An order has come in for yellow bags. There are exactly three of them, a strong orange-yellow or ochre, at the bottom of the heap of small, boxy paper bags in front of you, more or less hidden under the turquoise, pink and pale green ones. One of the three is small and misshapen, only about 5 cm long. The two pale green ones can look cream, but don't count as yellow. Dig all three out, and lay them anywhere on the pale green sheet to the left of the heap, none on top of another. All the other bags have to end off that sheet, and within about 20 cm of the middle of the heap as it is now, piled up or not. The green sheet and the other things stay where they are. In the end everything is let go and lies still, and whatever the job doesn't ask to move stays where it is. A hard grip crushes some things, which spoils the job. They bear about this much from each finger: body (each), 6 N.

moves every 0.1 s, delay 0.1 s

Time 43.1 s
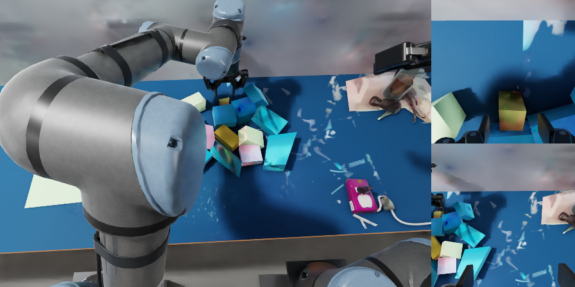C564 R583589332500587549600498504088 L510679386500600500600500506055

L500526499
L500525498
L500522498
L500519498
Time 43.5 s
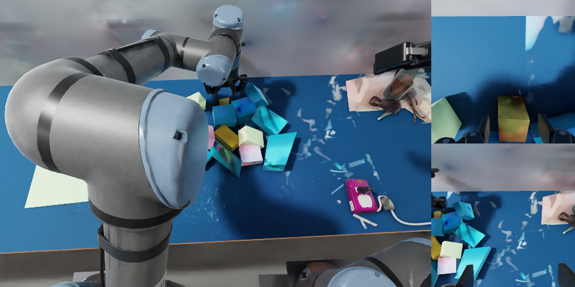C564 R583589332500587549600498504088 L510685387500600500600500506055

L500513498500500500460
L500509499500500500460
L500505499500500500460
L500503499
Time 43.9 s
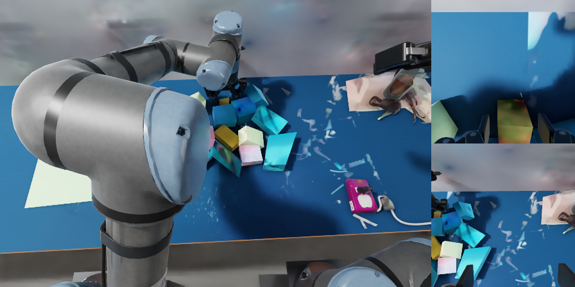C564 R583589332500587549600498504088 L510688386500600500600500506049

L500502499500500500472
L500502499500500500486
L500502499500500500486
L500502499500500500486
L500501498
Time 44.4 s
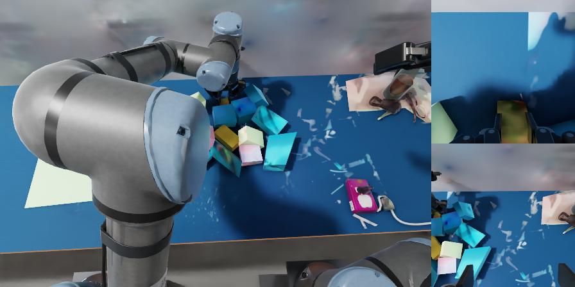C564 R583589332500587549600498504088 L510689387500600500600500506028

L500501498
L500501498
L500501498
L500496498
L500491498
L500480498
L500470499
L496456498
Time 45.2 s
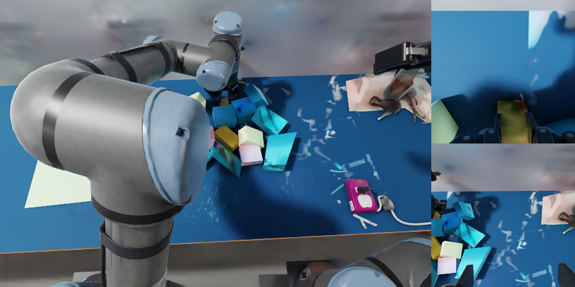C564 R583589332500587549600498504088 L510687386500600500600500506028

L492446496
L485440493
L479437490
L482451492
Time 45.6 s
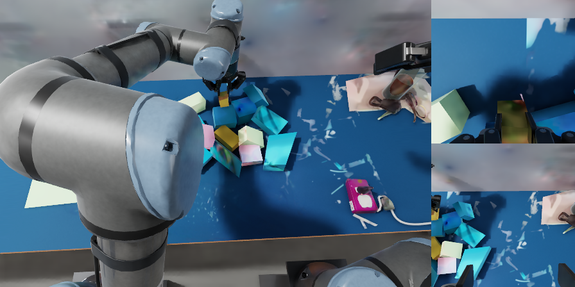C564 R583589332500587549600498504088 L508676385500600500600500506028

L487466494
L492480496
L496490497
L498495498
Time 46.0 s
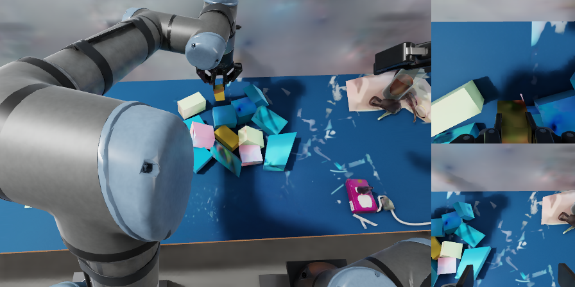C564 R583589332500587549600498504088 L505666384500600500600500506028

L499497499
L500499499
hold
hold
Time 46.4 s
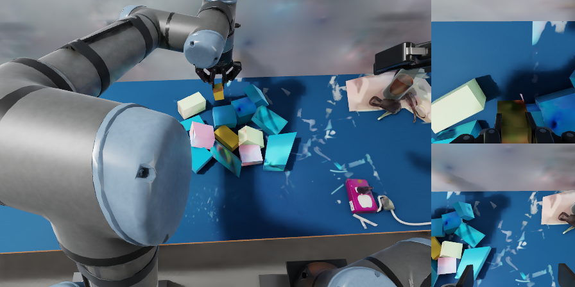C564 R583589332500587549600498504088 L504665383500600500600500506028

L501502500
L501502500
L501502500
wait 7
L492500501
L470500502499500500490
L437502501497500500490
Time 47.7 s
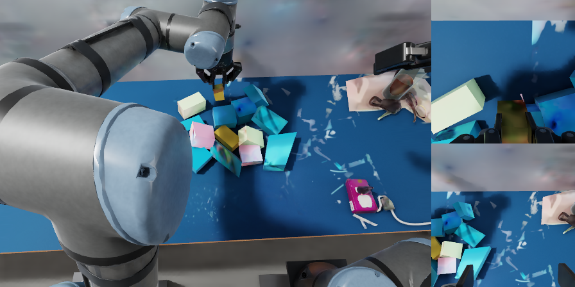C564 R583589332500587549600498504088 L504666383500600500600500506028

L400502497496500500490
L365504489495500499490
L386503488496500499490
L368505475496500498490
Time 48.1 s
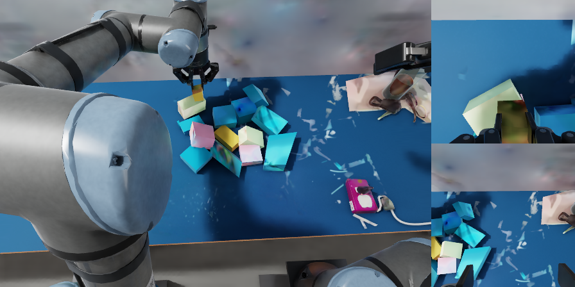C564 R583589332500587549600498504088 L483667383500600497600500506028

L355508460496500496490
L382506464496500497490
L371509448496500495490
L407507458497500496490
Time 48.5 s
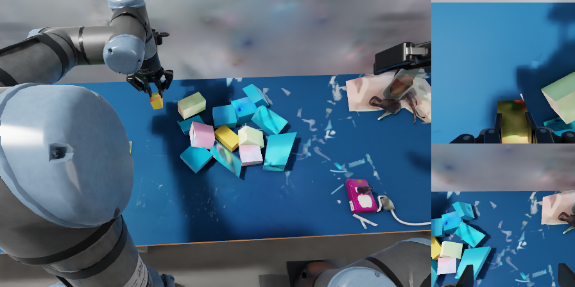C564 R583589332500587549600498504088 L451669375503600493600498506028

L396509442497500495490
L392512427497500494490
L413510438498500495490
L414512427499500494490
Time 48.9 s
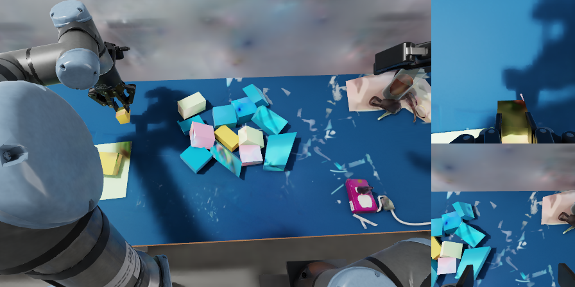C564 R583589332500587549600498504088 L426671362507599490600494507028

L422513422499500494490
L429514419500500493490
L441513425500500494490
L457510441500500495490
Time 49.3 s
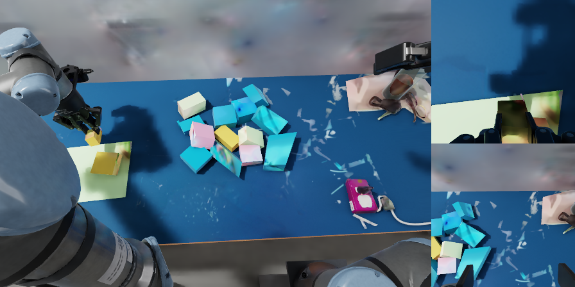C564 R583589332500587549600498504088 L407674344512599489599489507028

L473507460501500497490
L485504477
L493502488
L496500495
